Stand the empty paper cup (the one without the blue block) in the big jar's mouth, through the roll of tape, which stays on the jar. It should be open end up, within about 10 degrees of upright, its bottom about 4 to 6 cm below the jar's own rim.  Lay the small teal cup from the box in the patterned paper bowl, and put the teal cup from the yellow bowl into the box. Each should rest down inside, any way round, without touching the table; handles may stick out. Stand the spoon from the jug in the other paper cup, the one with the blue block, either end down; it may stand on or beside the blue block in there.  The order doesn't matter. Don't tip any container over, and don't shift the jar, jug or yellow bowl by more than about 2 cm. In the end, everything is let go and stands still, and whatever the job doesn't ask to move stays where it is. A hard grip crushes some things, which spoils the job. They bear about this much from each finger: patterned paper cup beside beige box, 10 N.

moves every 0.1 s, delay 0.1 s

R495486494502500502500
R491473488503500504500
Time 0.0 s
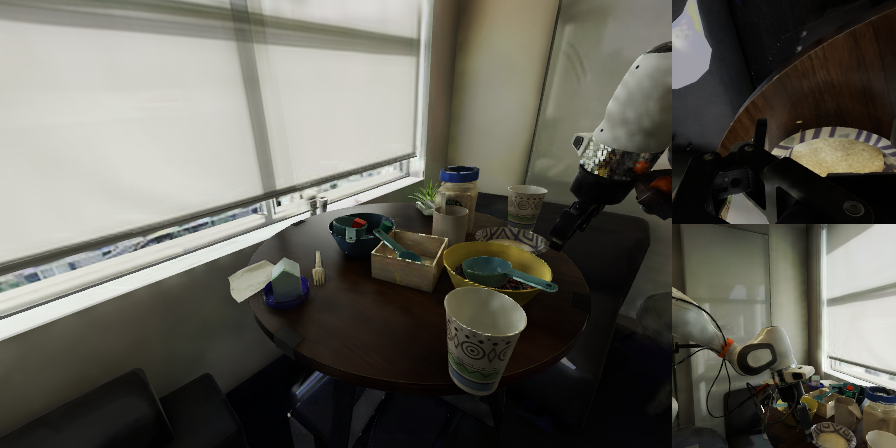C522 R612574382503595531415519450089e671474266

R482468477506500506500
R476467467507500507500
R474471458507500508500
R483481463505500506500
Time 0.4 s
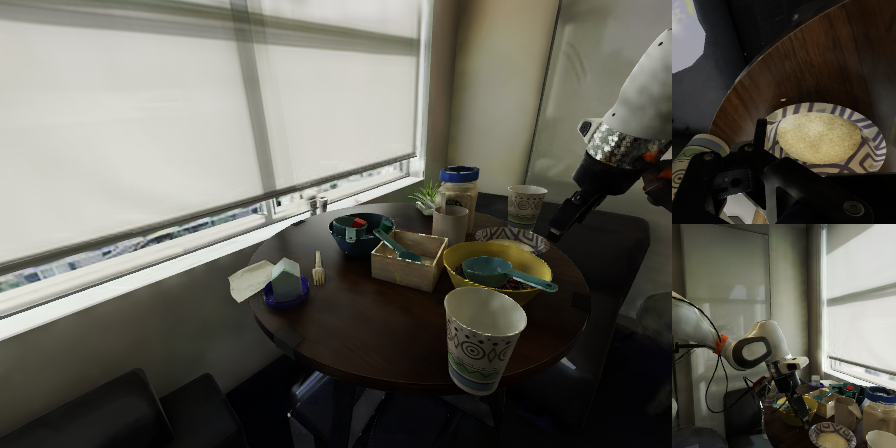C522 R606567379498593537415518450089e674476261

R484486462504501506500
R483489461504501506500
R478490457504501506500
R482492465504500505500
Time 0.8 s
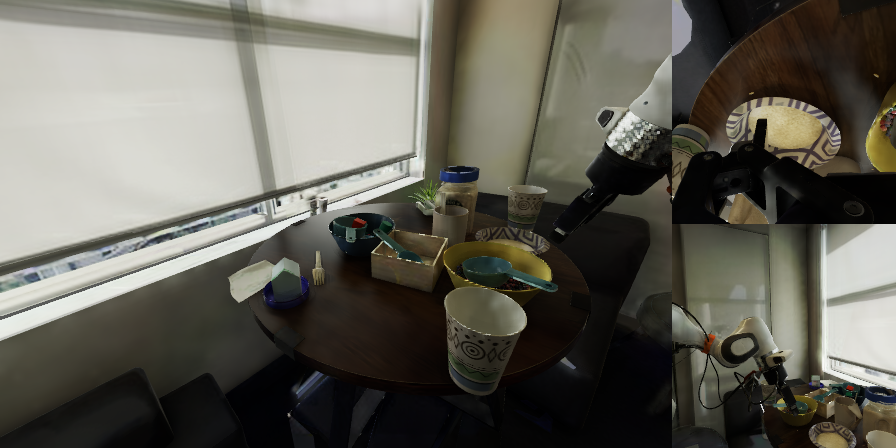C522 R600562369493591541414515451089e679479253

R482491465504500505500
R481490464504501506500
R476489460505501507500
R482491467504501506500
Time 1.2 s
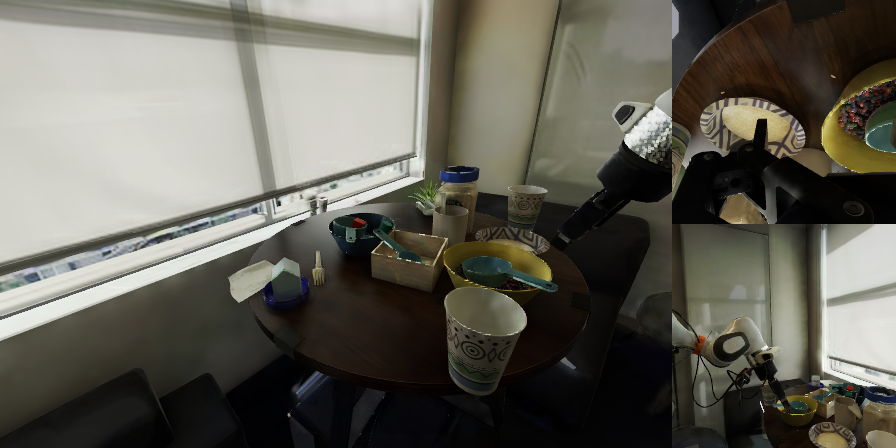C522 R593560360489589545414514451089e683483247

R482492466505500506500
R481491465505500506500
R476490461505500507500
R481492468504500506500
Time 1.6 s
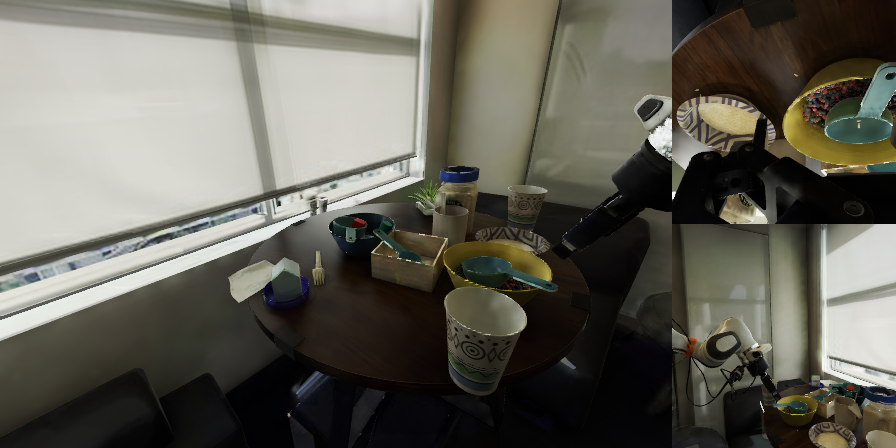C522 R586558350484586549414512451089e687486243

R481493468504501506500
R480494467505501506500
R475494462505500507500
R481495470504500506500
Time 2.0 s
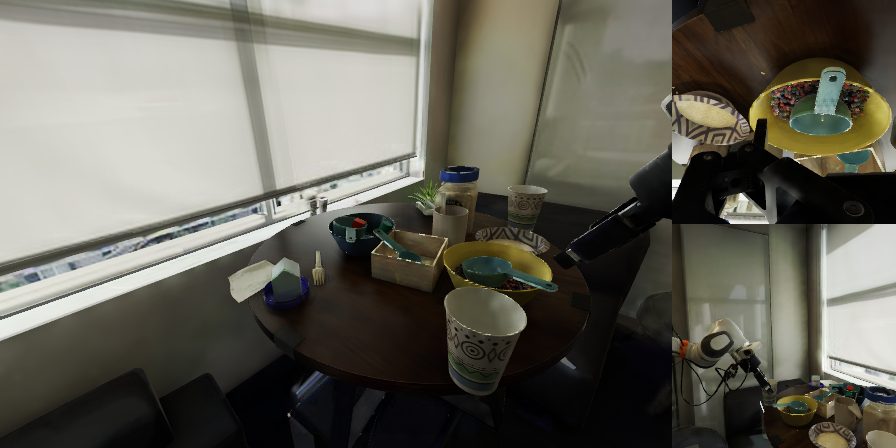C522 R579556341480583552413510452089e690489240

R481497469504500506500
R480499468505501506500
R475501463506500507500
R481501470505500506500
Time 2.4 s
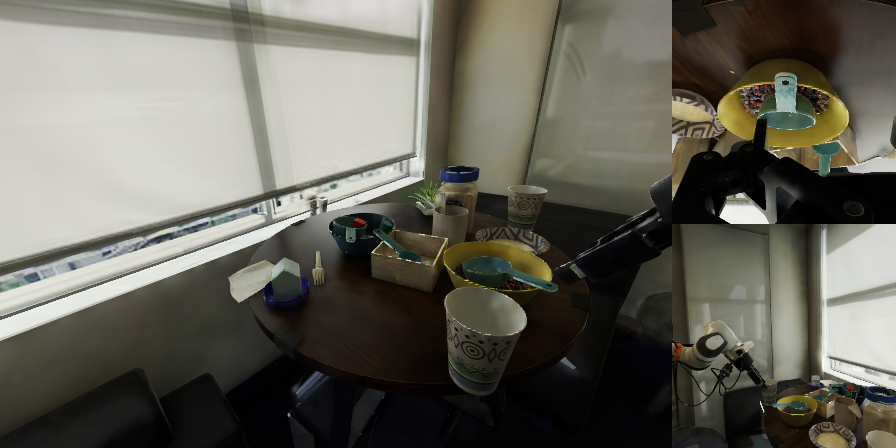C522 R572555331476579556413508452089e691491238

R481503470504500506500
R480505469504501506500
R476508464505501507500
R481506471504500506500
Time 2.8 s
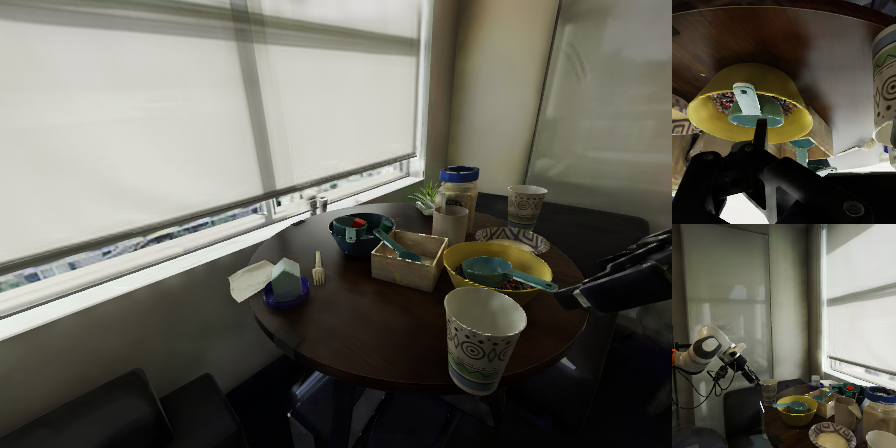C522 R565557322472575560413506451089e691493236

R481508471504500506500
R480510473504500506500
R480512473504501506500
R481512476504501505500
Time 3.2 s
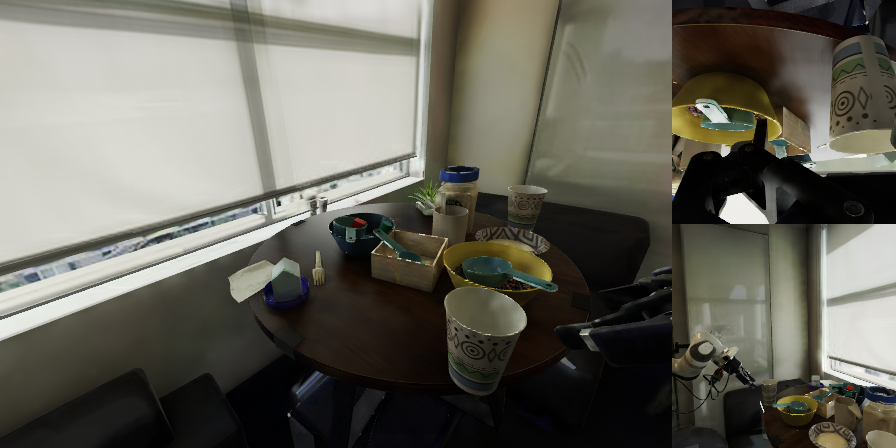C522 R559560312467571563413503451089e690494233

R486507486503501503500
R487505490502501503500
R488504492501501503500
R487504491501501503500
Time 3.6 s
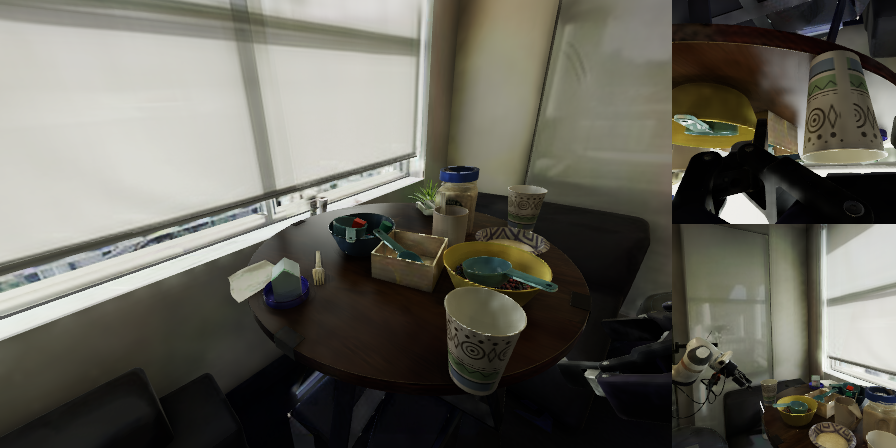C522 R555563307465567565413502451089e688496230

R488504491501501502500
R488504491
R488503492501501502500
R488503492
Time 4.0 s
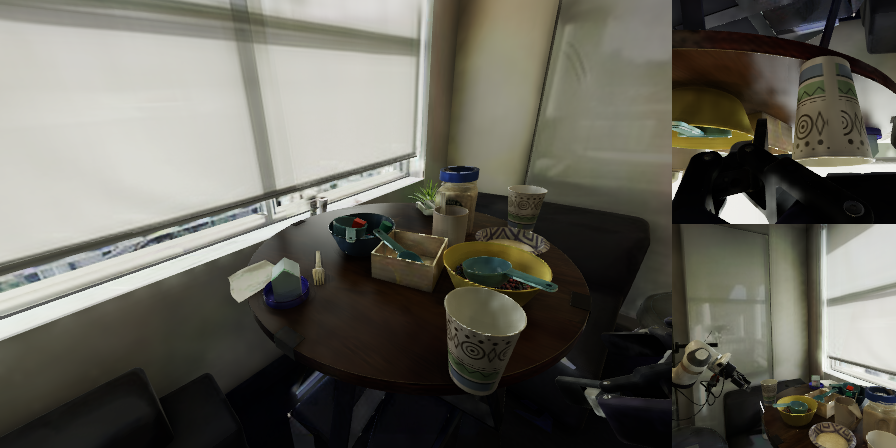C522 R553565304464565566413502451089e687496229

R489503493
R490502494500501502500
R491501496
R493500497
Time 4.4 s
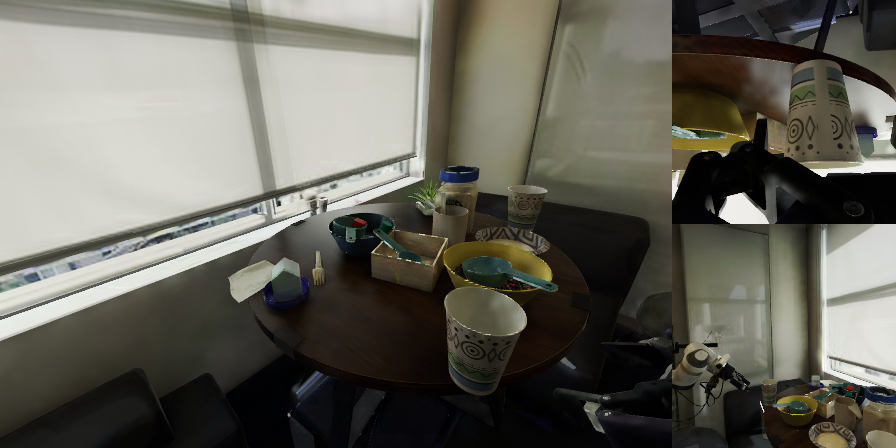C522 R552566302463564567413501451089e686497227

R494500498
R494499498
R494499499
R495499499
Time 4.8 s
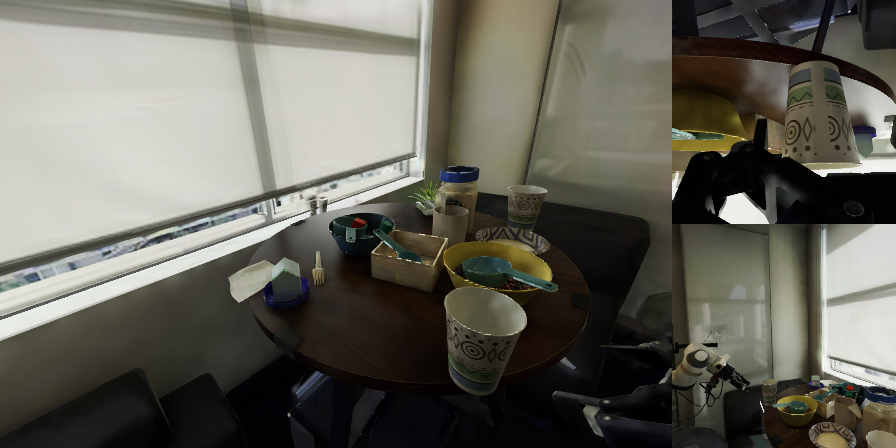C522 R551566302463564567413500451089e685497227

R496499500
R498500500
hold
hold
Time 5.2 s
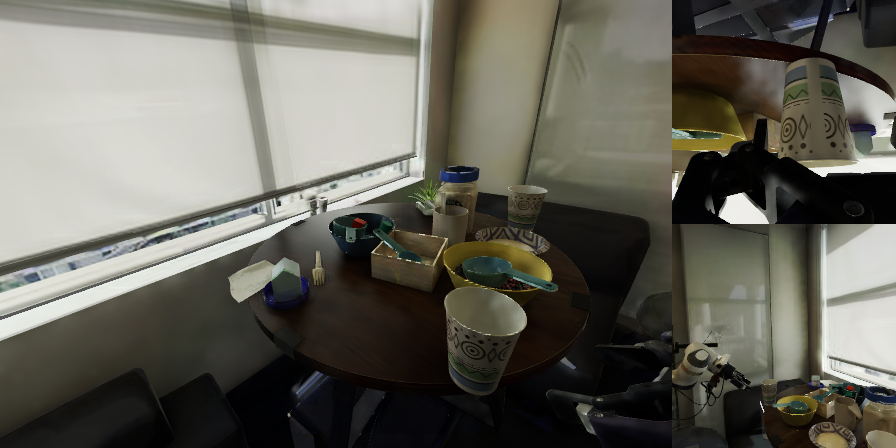C522 R550566302463564567412500452089e684497226

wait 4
R494504510
R487508521
R481513533
R477516540
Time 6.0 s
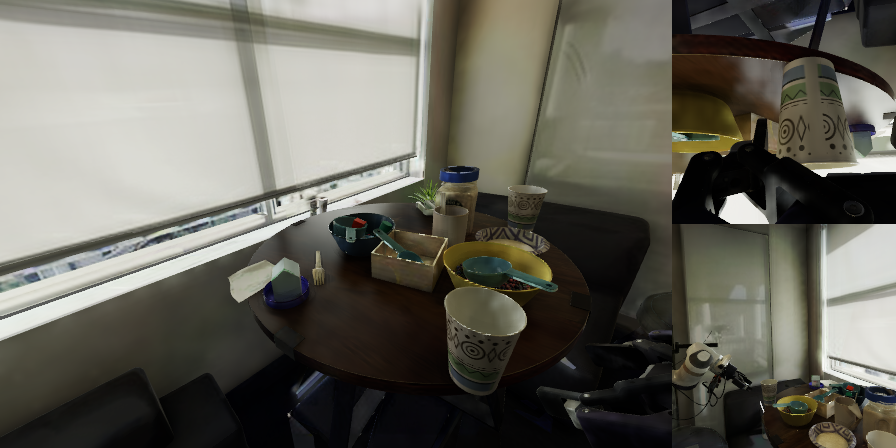C522 R548567304462564567413499452089e680496226

R480513534
R481510528
R482507523
R484505521
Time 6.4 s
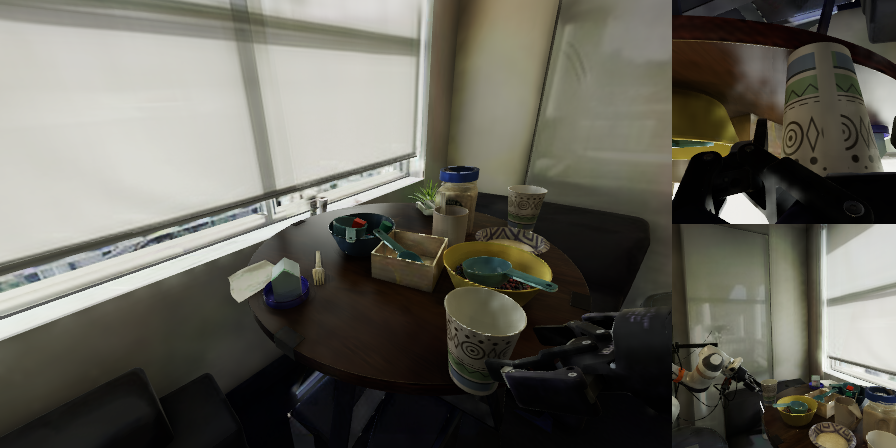C522 R543571315463564567412498453089e667493226

R485504521
R488502518
R489501516
R492500509
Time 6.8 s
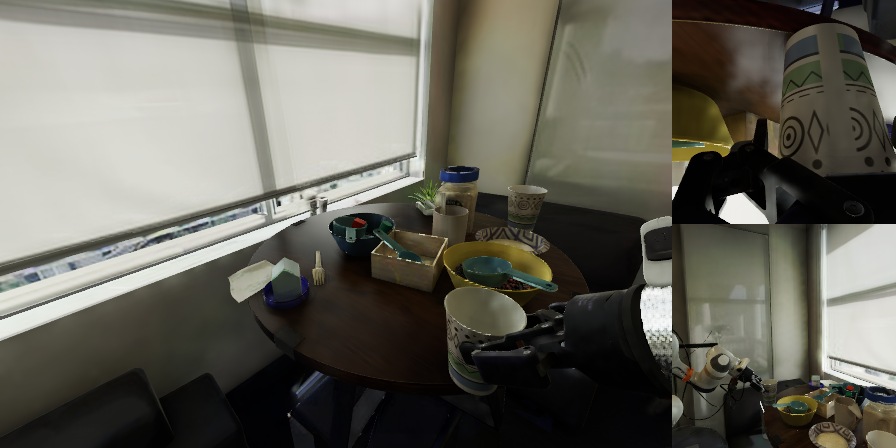C522 R539572322463564567412498453089e658491228

R495500505
R497500501502498498500
R499500500502498498500
R500500500502498498495
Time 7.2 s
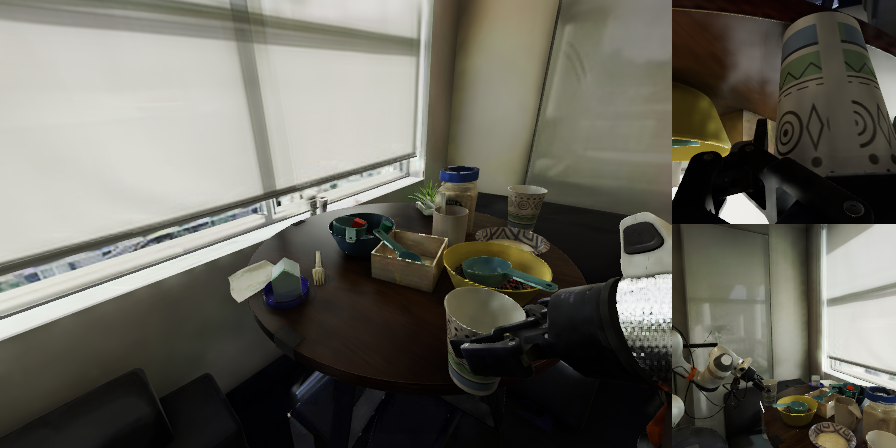C522 R538572323463565567412498453089e656490230

R500500501502499498495
hold
hold
hold
